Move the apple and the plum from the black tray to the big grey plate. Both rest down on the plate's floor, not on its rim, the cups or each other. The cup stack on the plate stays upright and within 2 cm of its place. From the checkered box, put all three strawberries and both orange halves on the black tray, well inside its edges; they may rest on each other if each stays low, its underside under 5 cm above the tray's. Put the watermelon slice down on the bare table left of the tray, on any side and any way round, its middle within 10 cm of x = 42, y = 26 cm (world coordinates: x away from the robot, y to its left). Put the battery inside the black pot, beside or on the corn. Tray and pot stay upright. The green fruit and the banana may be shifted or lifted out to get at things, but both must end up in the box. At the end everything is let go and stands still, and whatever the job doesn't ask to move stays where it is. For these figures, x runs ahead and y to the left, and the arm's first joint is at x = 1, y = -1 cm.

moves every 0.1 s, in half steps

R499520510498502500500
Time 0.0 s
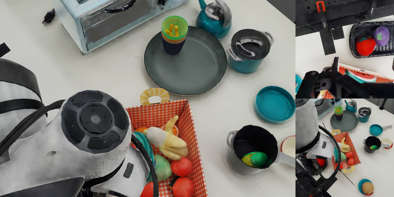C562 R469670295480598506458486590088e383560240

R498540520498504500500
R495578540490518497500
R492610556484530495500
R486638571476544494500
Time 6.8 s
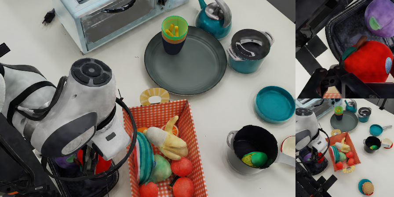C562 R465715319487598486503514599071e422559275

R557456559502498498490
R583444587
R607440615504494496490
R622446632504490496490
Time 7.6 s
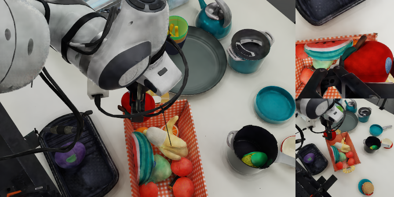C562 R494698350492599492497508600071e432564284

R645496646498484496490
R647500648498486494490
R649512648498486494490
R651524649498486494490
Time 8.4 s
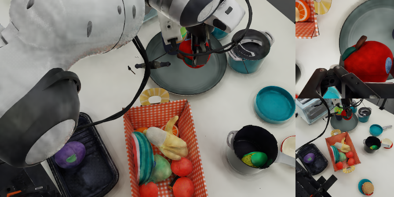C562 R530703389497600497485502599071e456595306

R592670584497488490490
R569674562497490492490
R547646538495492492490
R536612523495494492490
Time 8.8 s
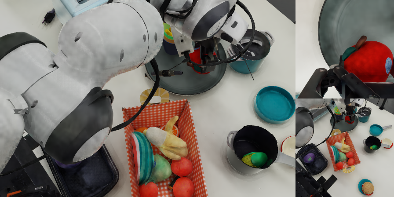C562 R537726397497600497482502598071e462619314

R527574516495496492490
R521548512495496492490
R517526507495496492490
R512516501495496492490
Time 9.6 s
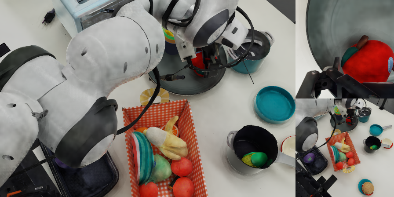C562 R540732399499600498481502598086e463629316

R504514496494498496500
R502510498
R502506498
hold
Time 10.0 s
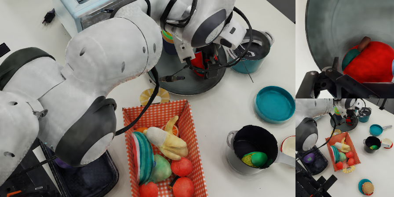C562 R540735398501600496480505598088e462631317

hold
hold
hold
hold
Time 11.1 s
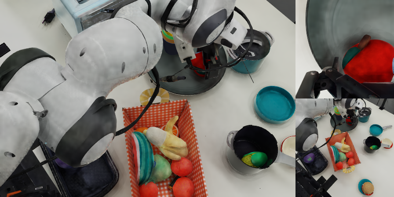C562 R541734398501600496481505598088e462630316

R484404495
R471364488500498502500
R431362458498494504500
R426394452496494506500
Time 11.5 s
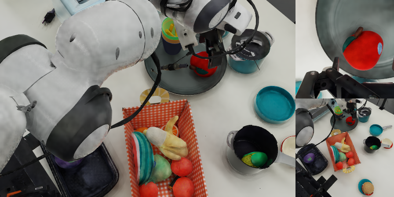C562 R540718399503600496480504598088e460619315

R390410425493490509500
R362442401495484510494
R339460381495480510494
R319482361495476512495
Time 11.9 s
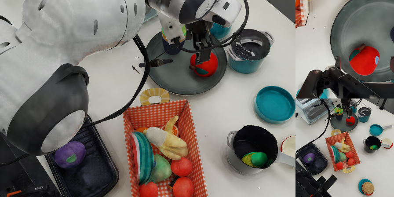C562 R528705392501600495475505597082e455597309

R295512333491474515500
R278548316489472517500
R273570307488472519500
R275576307489472517500
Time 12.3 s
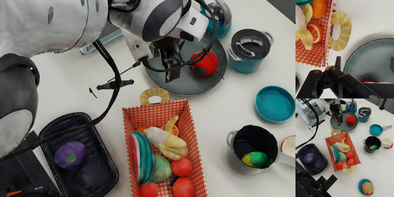C562 R504707374496599489465508593082e445579300

R288562320493472515500
R312536344499474510500
R331514362503474508500
R340504373506476506500
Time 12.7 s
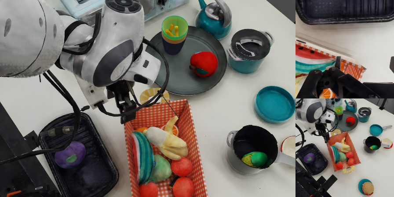C562 R476716351489598482453511588082e436569292

R343502377507478507500
R362502393508482503500
R381500406510486501500
R413496435510490499500
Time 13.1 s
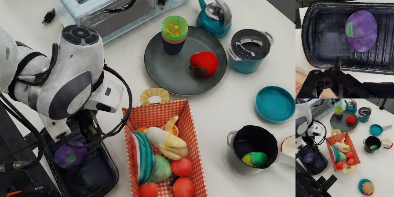C562 R457719335487597479447511584082e428563286

R439494457510492497500
R467490481510494497500
R486488499510496497500
R497488510510498497500
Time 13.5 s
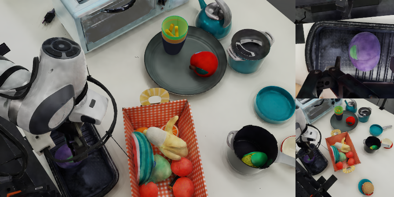C562 R449720328487597479445511583082e423561282

R501488514512498497500
R501490514510498497500
R501490514510498497500
R499490510508496499500
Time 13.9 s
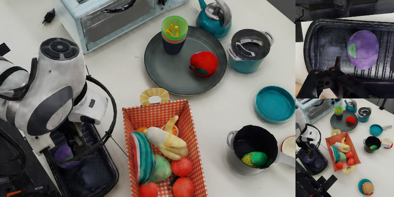C562 R449719329488597481446509583082e422560282

R499492508506498498500
R500494504
hold
hold
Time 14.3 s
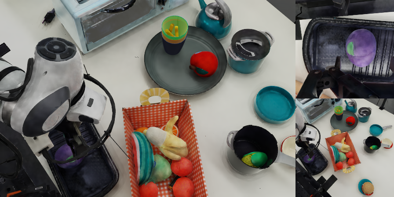C562 R449718330489598484445508583082e421560280

hold
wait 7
R496522498500498500500
R492542495
R489568491498496500500
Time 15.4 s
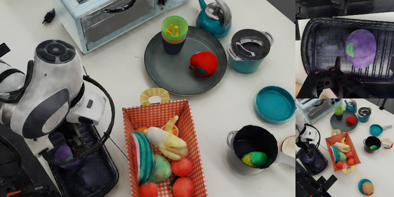C562 R449720330489598484444507583082e422561282

R489588485
R491584485
R495576488
R501558490
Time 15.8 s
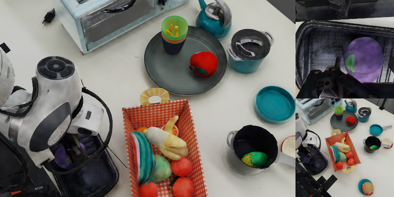C562 R446731327488598484442507581082e429565289

R504544496
R508526501
R510516505
R511508507498502496460
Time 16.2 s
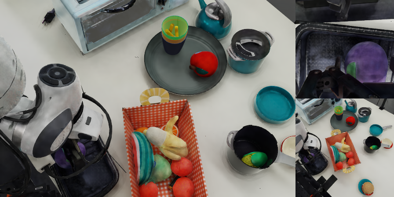C562 R446734327488598484442507581080e432567292

R512504505498502496460
R512504505498502496460
R512504503498502496460
R510504503498502498460
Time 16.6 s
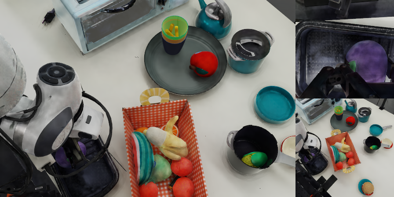C562 R446734327489598483443507582056e432568292

R506504500498502498460
R506488502498500500460
R504470504500500500460
R505436508
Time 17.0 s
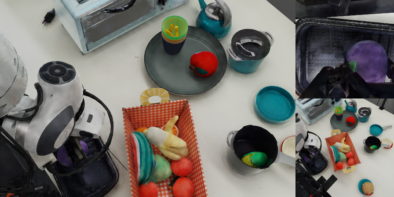C562 R448734328490598484444508582056e432567291

R505404508
R504390506
R502390500
R497416490
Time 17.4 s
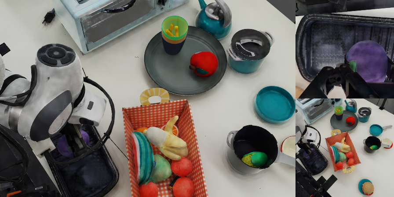C562 R449724331491598484445508583056e426563286

R491446483
R488470479498496504490
R484484477498496506490
R484488479498496506490
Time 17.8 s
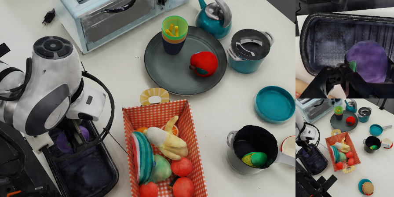C562 R450719332491598484445509583056e422560282

R486488479498496506490
R489486483
R495486490
R498490494
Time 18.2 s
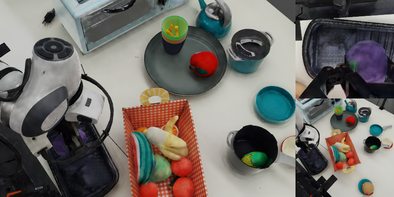C562 R448718329489598483443508582056e421560280

R500494498
hold
hold
R500504502
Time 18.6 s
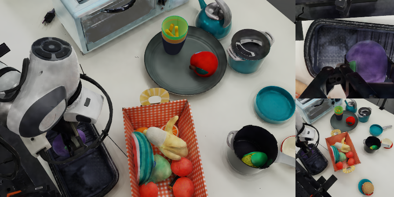C562 R448717329490598483443508582056e419559279

R500504504
R500504504
R500504504
R500504504
R500504504
R500504504
R515492517
R530478530
R561464559500494500490
R592454584502490500490
R620450604502482500490
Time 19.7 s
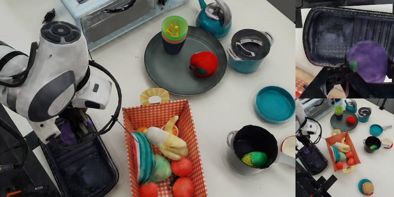C562 R453713335490598484442508581056e420559279

R637452613502478500490
R649458618500474500490
R653466621500472500490
R655472625498470500490
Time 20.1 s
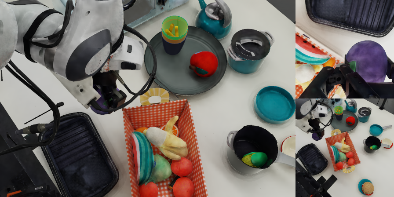C562 R474702354493599486432505573056e428563285

R657478625498470498490
R660492627498470498490
R662504629498470498490
R660536627498470498490
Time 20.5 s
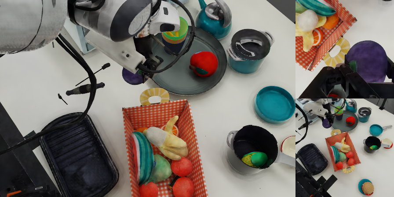C562 R491698370495599487423504564056e437570293

R658564625498470498490
R640612610498470498490
R625648594496470498490
R593668568496476496490
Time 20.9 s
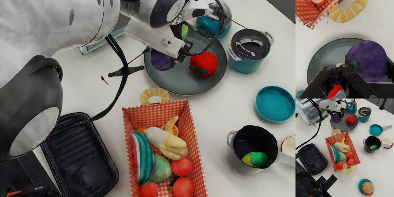C562 R510709387496599489414502551056e451589306

R568672548496482496490
R548642532496488494490
R538608525499492492490
R533572519499494490490
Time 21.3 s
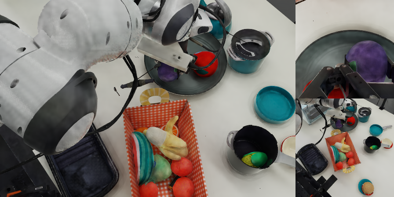C562 R514730390494599487412501547056e457605313

R531548515499494490490
R529528512499496490490
R527520508499496490490
R524516504499496490522
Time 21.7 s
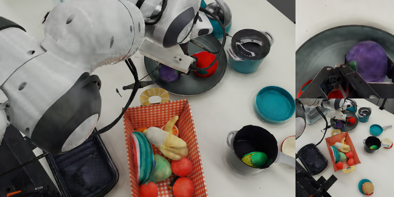C562 R515733392495599487412501547056e458609314

R522514502499496490522
R520514502499496490522
R520514502499496490515
R520514500499496490506
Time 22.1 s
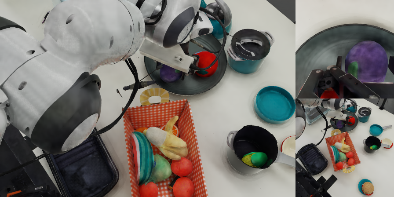C562 R516733392496599487411503546078e458610314

R516514501499496492500
R512512501
R506506502
R504502502
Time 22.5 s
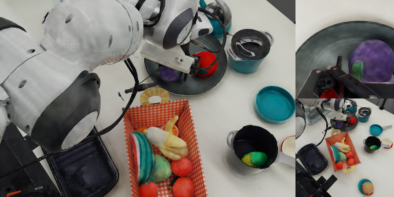C562 R518735392499599487410505544078e458611315

hold
hold
hold
hold
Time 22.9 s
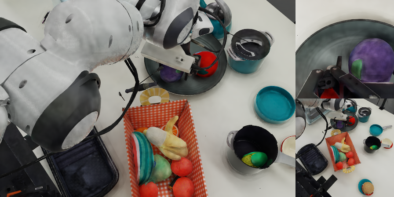C562 R518735392500599487411506544078e458611315

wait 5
R498478500
R498458502
R496418500
R492380497500500502500
R479358458501488508500
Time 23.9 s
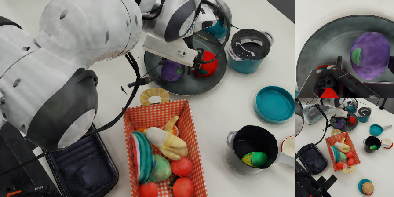C562 R520727394502599488411507544078e457606313

R462350421503476514500
R446374371506462521479
R435398334508456525479
R427426310510452527483
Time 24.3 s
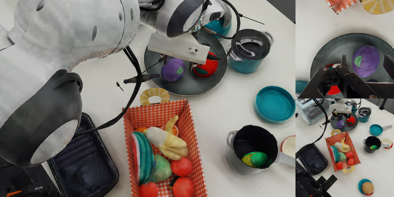C562 R519709381496599490405499530061e455590303

R421446305512450525493
R419460307514448521500
R417466313515448519500
R418474321517450519500
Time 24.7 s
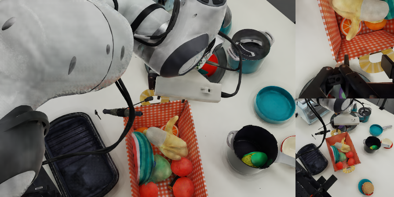C562 R513705357487599492401488509058e451577289

R422478327517452517500
R430490352515460513500
R436500374513468507500
R446510417510480503500
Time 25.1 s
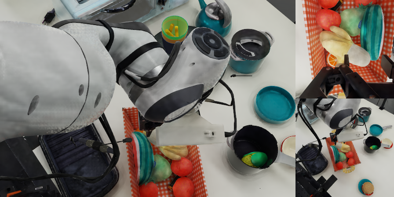C562 R506705333479598494403479489058e445568278

R454516452508486501500
R466508479508492499500
R476500496508494499500
R484492501506496498500
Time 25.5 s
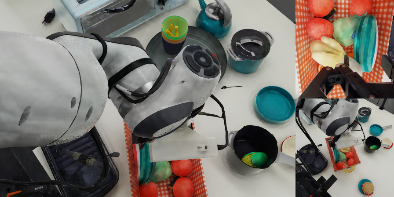C562 R502708327478597494404478484058e443567277

R488486501506496498500
R490486501506496498500
R490486501506496498500
R490488499
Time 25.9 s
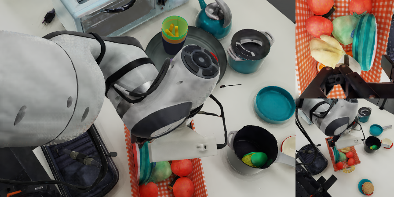C562 R501707327479598495404478483058e442566276

R492492497
R496496498
hold
hold
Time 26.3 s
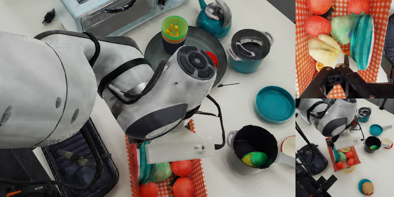C562 R500706327479598496404479482058e440565275

R502504502
R502504502
R502504504
R502504504
R502504504
R502504502
R502504502
R502504502
R500522502500504500500
R500542500500508500500
R494566500500508500500
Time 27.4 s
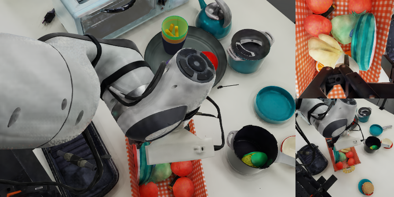C562 R500709327480598497404479482058e442566276

R486584495498510500500
R487580493498508500500
R489570491496506500500
R493550491496504500500
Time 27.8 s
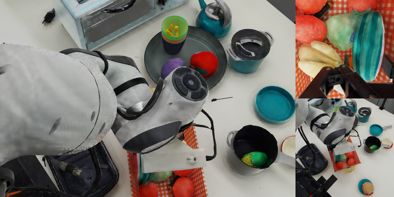C562 R497720327478598499404478485058e448570277

R497536492494502498500
R501522492494502496500
R503514492494502496500
R501508492492502497500
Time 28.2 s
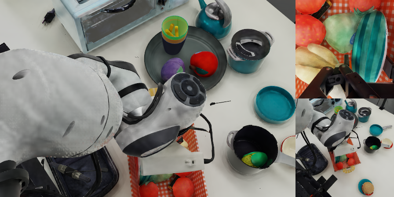C562 R497723328478598500404478485058e450572278

R501506492492502497500
R501504492492500497460
R501502492492500497460
R501500492494500498460
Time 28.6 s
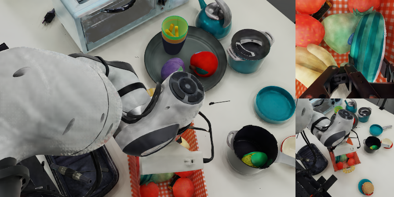C562 R497724327479598498403479485043e450572279

R502498494496500500460
R502496494498500500460
R502494494498500500460
R504484494498500500460
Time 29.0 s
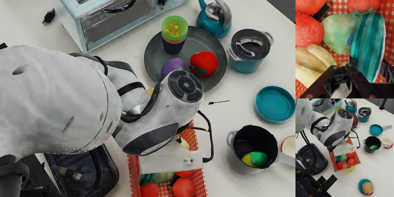C562 R497724327479598497403479486042e450572279

R508472495
R512448497
R516426497
R516404497
R512388497
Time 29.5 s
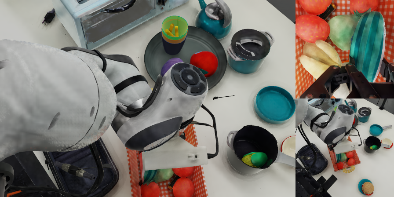C562 R500717327481598497403480486042e447569278

R506396496
R498410498
R494438498
R490462499504500506490
